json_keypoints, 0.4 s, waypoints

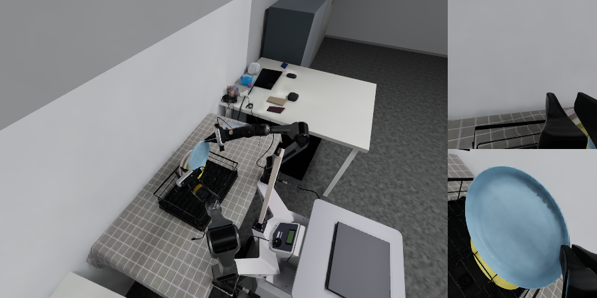R 337 -173 305, 85 35 -40, 53 -62 57, 2. L 360 48 287, 94 -33 -5, -31 -93 18, 26. Camera -91 502 1101, 30 -61 -73, -89 -45 1
{"right": {"points": [235.8, -216.0, 352.9, 331.4, -166.5, 298.6, 343.2, -180.3, 311.4]}, "left": {"points": [246.3, 87.6, 292.4, 352.5, 27.1, 291.1, 366.8, 69.8, 282.9]}}

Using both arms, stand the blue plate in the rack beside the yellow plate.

{"right": {"points": [235.9, -217.0, 340.9, 334.4, -171.7, 288.4, 344.5, -184.0, 300.6]}, "left": {"points": [246.4, 87.7, 292.5, 352.4, 27.1, 291.0, 366.9, 69.9, 282.9]}}
